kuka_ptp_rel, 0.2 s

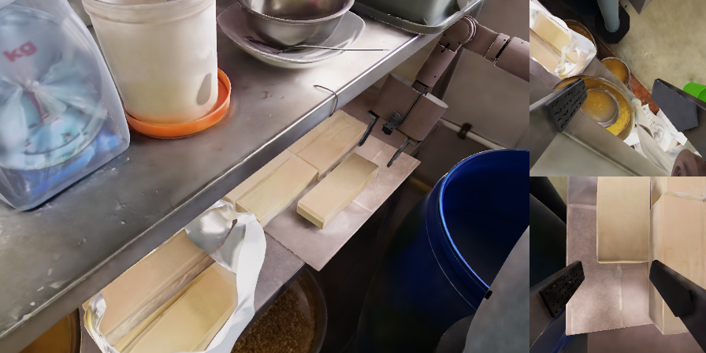R joints -79 37 86 -90 76 87 -89, 415 -453 71, 15 40 -91, 99 2 17, 82. L joints -2 55 -54 -105 -117 138 50, 302 436 431, -4 -6 -100, -70 71 -1, 82. Camera 126 277 775, 46 -49 -74, -73 -68 0

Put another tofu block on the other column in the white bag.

R: PTP_REL {A1 0.62, A2 1.34, A3 1.17, A4 6.33, A5 7.57, A6 2.33, A7 -5.68}
